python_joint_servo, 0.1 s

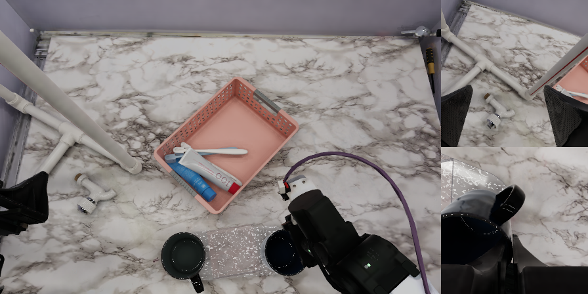R joints 36 69 46 -45 4 10, 186 -169 85, 32 17 -93, 45 -89 0, 7. L joints 16 32 41 -20 13 -14, 255 335 272, 98 6 -20, 11 -96 27, 86. Camera 148 0 756, 34 1 -94, 2 -100 0
right.servo_j([0.636, 1.207, 0.798, -0.792, 0.072, 0.168])
right.gripper.move(0.007)
left.servo_j([0.287, 0.564, 0.711, -0.341, 0.227, -0.244])
left.gripper.move(0.086)

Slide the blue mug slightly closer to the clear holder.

right.servo_j([0.642, 1.230, 0.790, -0.759, 0.087, 0.198])
right.gripper.move(0.000)
